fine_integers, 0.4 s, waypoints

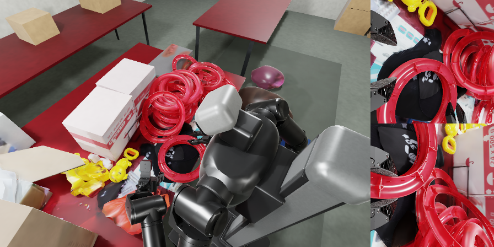R 351 -201 68, 81 30 -51, 34 -94 -2, 40. L 336 132 154, 41 -58 -70, -82 -58 0, 58. Camera -45 357 1104, 38 -49 -79, -79 -61 0
35068,-20083,6766,-25403,-4368,-14454,3978,33582,13196,15436,23180,-12006,9699,5775

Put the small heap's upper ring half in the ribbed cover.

35051,-20006,6455,-25400,-4363,-14443,2274,33587,13203,15424,23180,-12026,9697,5900
